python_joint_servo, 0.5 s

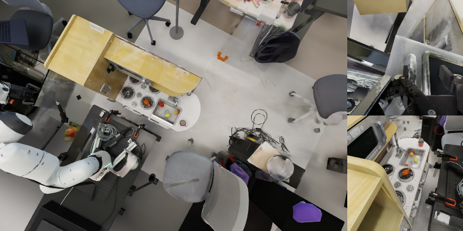R joints 52 38 28 -89 -30 93 148, 225 533 327, 13 -47 -87, 87 48 -13, 55. Camera 492 -351 1275, 7 4 -100, 49 -87 0
arm.servo_j([0.907, 0.661, 0.482, -1.561, -0.522, 1.625, 2.583])
arm.gripper.move(0.055)

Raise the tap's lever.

arm.servo_j([0.912, 0.614, 0.496, -1.338, -0.474, 1.437, 2.401])
